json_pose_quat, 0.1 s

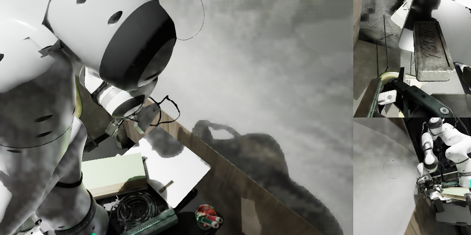R 284 244 114, -20 45 -87, -92 -39 1, 89. Camera 31 -362 757, 50 51 -70, 71 -70 0
{"arm": {"position": [0.284, 0.244, 0.114], "rotation": [0.137, -0.805, 0.534, 0.218], "gripper": 0.089}}

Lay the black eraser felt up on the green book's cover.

{"arm": {"position": [0.289, 0.236, 0.117], "rotation": [0.064, -0.826, 0.552, 0.099]}}
